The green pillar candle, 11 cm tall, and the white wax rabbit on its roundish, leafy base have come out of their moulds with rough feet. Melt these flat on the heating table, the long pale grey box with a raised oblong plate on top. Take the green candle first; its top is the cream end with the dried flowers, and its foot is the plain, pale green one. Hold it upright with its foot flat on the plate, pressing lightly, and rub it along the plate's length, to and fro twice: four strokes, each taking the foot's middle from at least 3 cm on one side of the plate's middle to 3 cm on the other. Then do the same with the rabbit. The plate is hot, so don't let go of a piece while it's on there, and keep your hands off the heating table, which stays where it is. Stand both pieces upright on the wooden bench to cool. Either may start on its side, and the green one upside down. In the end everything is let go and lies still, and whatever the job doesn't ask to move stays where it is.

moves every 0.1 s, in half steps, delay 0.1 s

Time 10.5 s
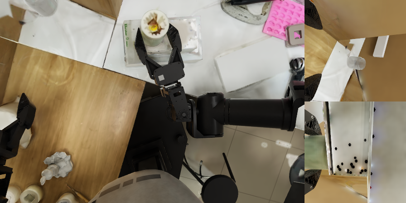C596 R508630296466497594406501466066e603592230 L415628248485559580598499519093e424610124

R500492502
R500492502
R500494502
R500494502
R500494502
R500496502
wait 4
R500502500
R500508500
R512510500
R522508500
R544508502
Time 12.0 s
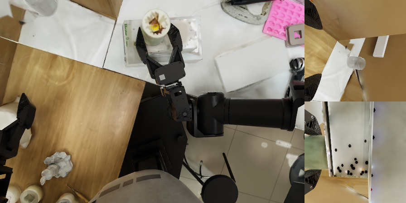C596 R510630297467496594406500467066e604591230 L415628248485559580598499519093e424610124

R558506503
R571508503
R571508501
R571510503
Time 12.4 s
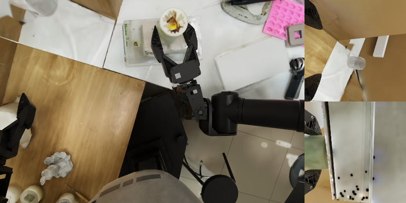C596 R521630298466495594406500466066e609586229 L415628248485559580598499519093e424610124

R567510503
R553510502
R536510501
R507508497
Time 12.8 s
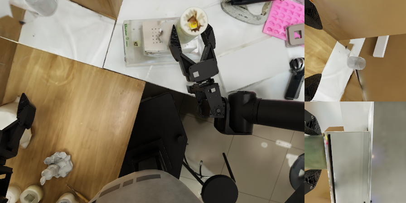C596 R533630299466496594406500466066e613581228 L415628248485559580598499519093e424610124

R485506495
R456506494
R440506493
R430506491
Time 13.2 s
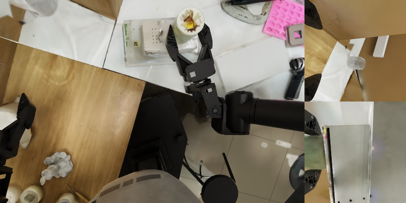C596 R528630298467496594406501467066e611582228 L415628248485559580598499519093e424610124

R430506491
R430506491e472540495
R434506492e471540492
R451506491
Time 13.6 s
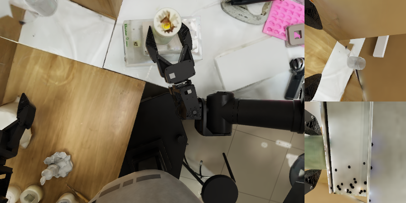C596 R513630297466496594406501466066e606590229 L415628248485559580598499519093e424610124

R465506491
R494504497
R516506499
R545506500
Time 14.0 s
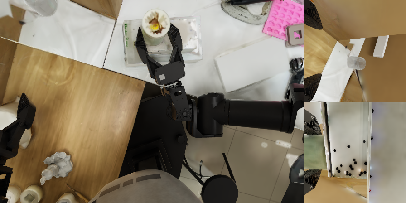C596 R510630297467496594406500466066e604591228 L415628248485559580598499519093e424610124

R559508501
R571510503
R571508503
R571510503
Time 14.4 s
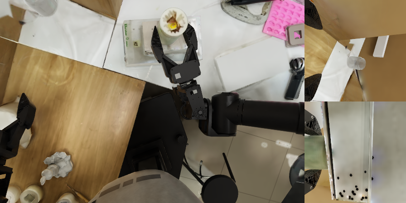C596 R521630298466495594406500466066e609586228 L415628248485559580598499519093e424610124

R567510503
R551510502
R536508501
R507506497
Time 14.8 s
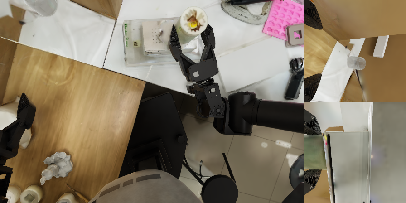C596 R533630299466496594406500466066e613581227 L415628248485559580598499519093e424610124

R487506495
R456506494
R440506493
R430506491
